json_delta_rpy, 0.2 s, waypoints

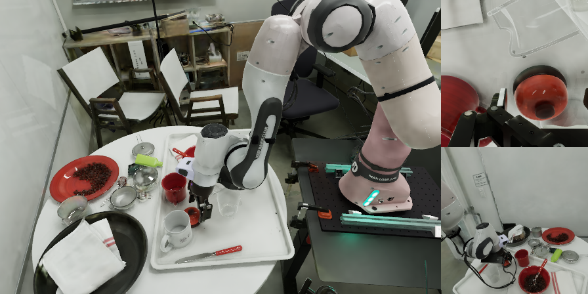R 567 90 41, 21 12 -97, -50 87 0, 83. Camera 444 570 778, 6 -74 -67, -100 -8 0

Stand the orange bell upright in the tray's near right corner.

{"arm": {"position": {"x": 12.0, "y": 5.4, "z": -17.0}, "rotation": {"roll": 0.2, "pitch": -0.9, "yaw": 0.1}}}
